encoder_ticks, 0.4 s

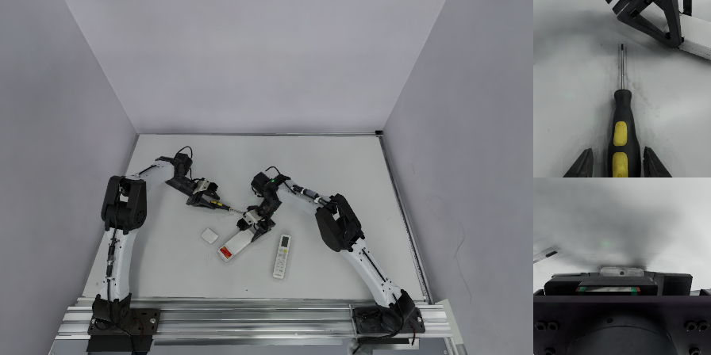R joints 43 151 124 -61 -49 -89, 283 35 16, -50 57 -65, -74 -67 -3, 54. L joints -13 142 107 -59 54 97, 409 171 21, -23 -77 -59, -96 29 -1, 41. Camera -116 -25 964, 56 -1 -83, -1 -100 0
2533,3766,3457,1356,1487,1031,54,1905,3669,3263,1376,2661,3147,41

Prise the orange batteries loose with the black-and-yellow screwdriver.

2530,3761,3447,1359,1498,1029,13,1902,3682,3259,1383,2670,3144,40
